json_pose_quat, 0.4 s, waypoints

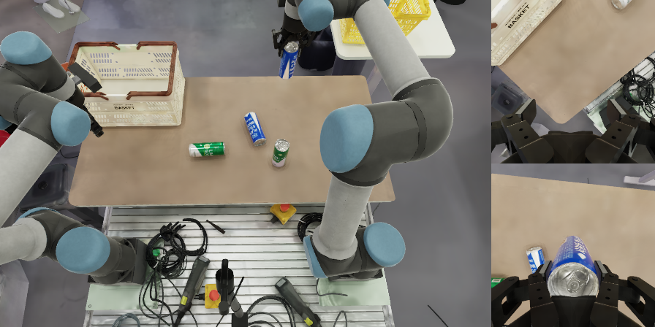R 618 -190 302, 0 0 -100, 9 -100 0, 50. L 332 409 316, 2 1 -100, -68 -74 -2, 85. Camera -149 -22 1045, 43 -1 -90, -2 -100 1
{"right": {"position": [0.618, -0.190, 0.302], "rotation": [0.001, -0.999, -0.047, 0.000], "gripper": 0.050}, "left": {"position": [0.332, 0.409, 0.316], "rotation": [0.007, -0.932, 0.363, -0.008], "gripper": 0.085}}

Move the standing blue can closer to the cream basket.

{"right": {"position": [0.663, -0.086, 0.218], "rotation": [0.001, -0.999, -0.046, -0.002], "gripper": 0.010}}
